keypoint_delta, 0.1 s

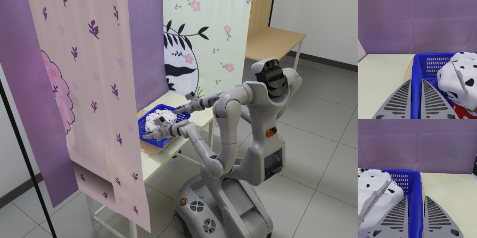R -24 1180 1829, -74 51 44, 51 -1 86, 40. L -205 1183 1552, -71 51 48, 56 0 83, 23. Base. Camera 1282, 0 56 83, 100 0 0

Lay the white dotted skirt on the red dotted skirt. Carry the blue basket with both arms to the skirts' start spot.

R499502501520499535480499466 L500500500487500480513500519 B500500500
